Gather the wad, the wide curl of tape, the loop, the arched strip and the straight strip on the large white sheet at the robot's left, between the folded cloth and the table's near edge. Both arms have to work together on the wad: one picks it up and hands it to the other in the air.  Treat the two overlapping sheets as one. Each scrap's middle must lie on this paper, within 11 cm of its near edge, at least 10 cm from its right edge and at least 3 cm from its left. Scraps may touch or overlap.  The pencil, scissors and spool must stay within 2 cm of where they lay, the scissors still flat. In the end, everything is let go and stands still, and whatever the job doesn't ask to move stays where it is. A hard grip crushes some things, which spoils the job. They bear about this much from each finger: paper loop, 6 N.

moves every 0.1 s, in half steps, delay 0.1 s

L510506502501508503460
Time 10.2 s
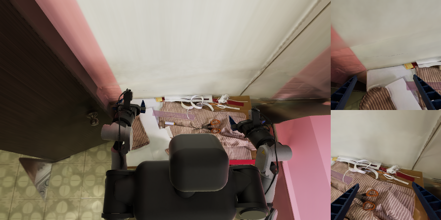C571 R585767337477558578597503526101e589753225 L449771360508560580599502488101e438763252

L523512503500516506460
L546528504499530513460e442484500
L568536509501544518464e423476507
L581548508501556524476
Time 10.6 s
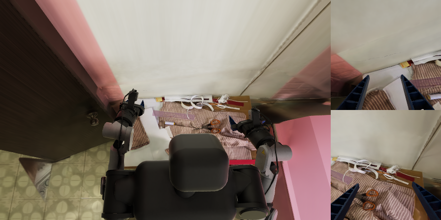C571 R585767337477558578597503526101e589753225 L458775361520560577594510468043e431761253

L589550509502562527491
L593550511503562525500
L592550512503562525500
L592550512502562527500
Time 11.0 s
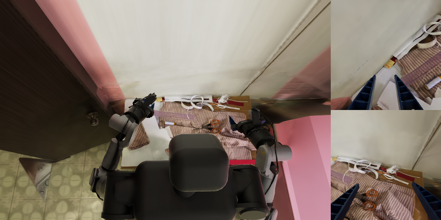C571 R585767337477558578597503526101e589753225 L477786363541565564567527430034e424756263

L592548512502562527500
L592546512503562525500
L592546514503560525500
L592546514503560525500
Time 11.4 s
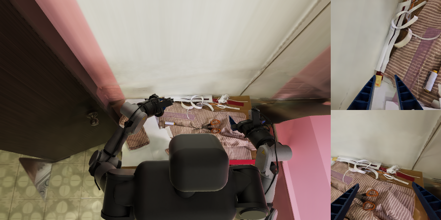C571 R585767337477558578597503526101e589753225 L495797365552574543523537410034e427751280

L596544514503562525500
L587540515502556522500
L580536512500550520500
L555526508500536515500
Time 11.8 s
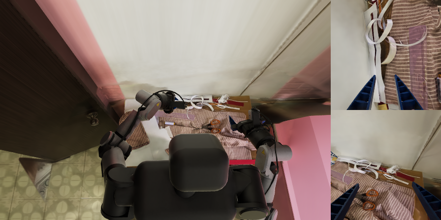C571 R585767337477558578597503526101e589753225 L512806367553582522478538410034e439744296

L539514505501522509500
L518506503500510504500
L509502499
hold
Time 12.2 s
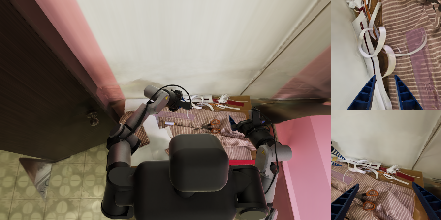C571 R585767337477558578597503526101e589753225 L517808368551584517468537413034e447740301

hold
hold
L511514500
L520528504
L530542506
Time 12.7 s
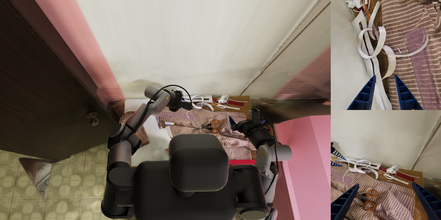C571 R585767337477558578597503526101e589753225 L519811368551584517468537413034e451739302

L536548508
L530540506
L522528505
L511512505500500500474
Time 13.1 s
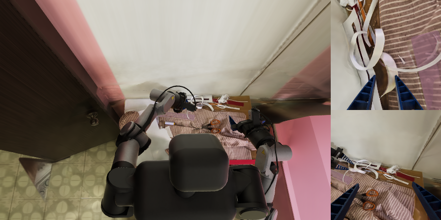C571 R585767337477558578597503526101e589753225 L524820370551584517467537413034e460738303

L504502502500500500474
L501498503501500498486
hold
hold
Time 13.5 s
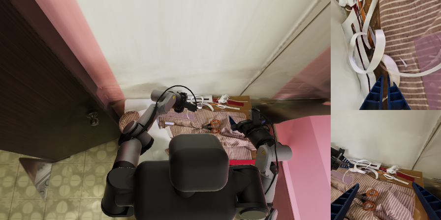C571 R585767337477558578597503526101e589753225 L525820370552584517467538413007e462737303

hold
L498500499500498500508
L492490499
L486480496e459500505
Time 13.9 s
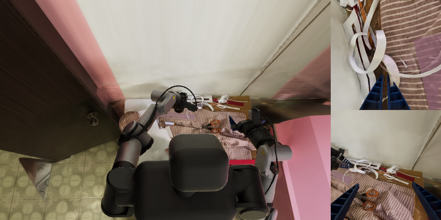C571 R585767337477558578597503526101e589753225 L525819370552584517468538413007e459737303

L473460493e433498505
L462446488
L469456491
L480472492
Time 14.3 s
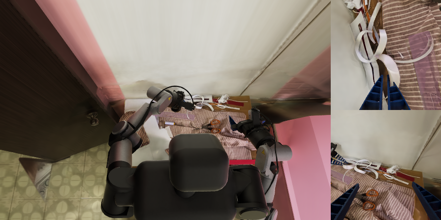C571 R585767337477558578597503526101e589753225 L519810368552584518468538413007e449738303

L492486494
L496496500
hold
hold
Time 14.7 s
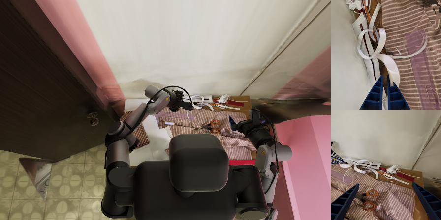C571 R585767337477558578597503526101e589753225 L518808368552584518468538413007e444738302

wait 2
L493498486
L485498474500498500500
L464500442499492502500
L450498416499488502500
L440502395500488500500
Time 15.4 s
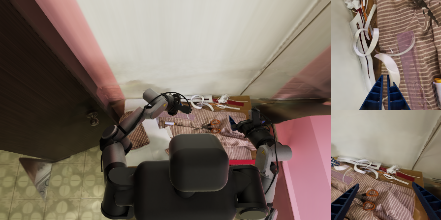C571 R585767337477558578597503526101e589753225 L514807360551584520472538412007e436741297

L437502387500488500500
L433504379499486502500
L435502380500486500500
L435504380498486499500
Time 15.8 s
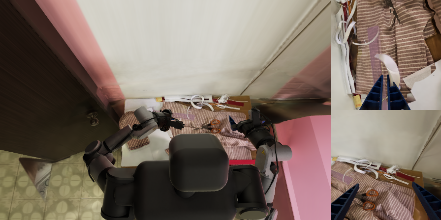C571 R585767337477558578597503526101e589753225 L499806335548584526483538409007e416745277

L434504382498486499500
L434502382498486499500
L434504382497484501500
L434504382497486501500e454460366
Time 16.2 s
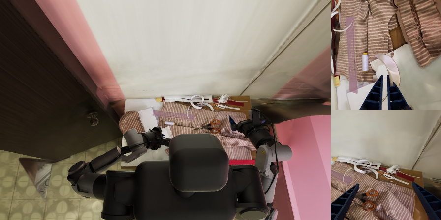C571 R585767337477558578597503526101e589753225 L486807312544584531493538408007e402741254

L435506380498488499500
L436514382498488499500
L440522384496490500500
L462540426496494500500
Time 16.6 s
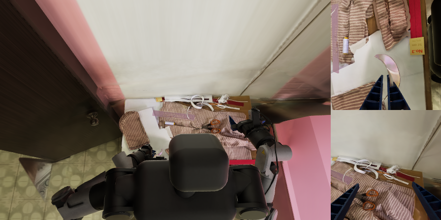C571 R585767337477558578597503526101e589753225 L473809290542583535500539408007e396732231

L484554465
L497546492e524522473
L502534496e526522474
L501516498
